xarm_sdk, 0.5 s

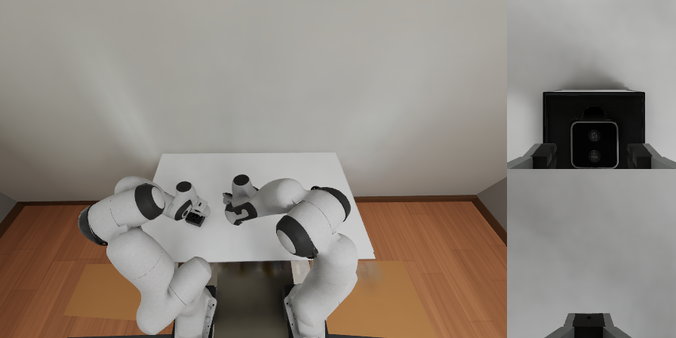R 408 46 153, -1 1 -100, -34 -94 -1, 0. L 436 321 70, 2 2 -100, -34 -94 -3, 52. Camera -104 16 1154, 62 -3 -78, -2 -100 2
right.set_servo_cartesian([407.8, 46.4, 153.2, -179.6, 0.6, -20.1])
right.set_gripper_position(1)
left.set_servo_cartesian([435.5, 320.5, 69.6, -178.5, -0.6, -19.7])
left.set_gripper_position(568)

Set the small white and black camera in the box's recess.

right.set_gripper_position(22)
left.set_servo_cartesian([434.0, 319.5, 70.8, -180.0, 0.2, -19.6])
left.set_gripper_position(574)
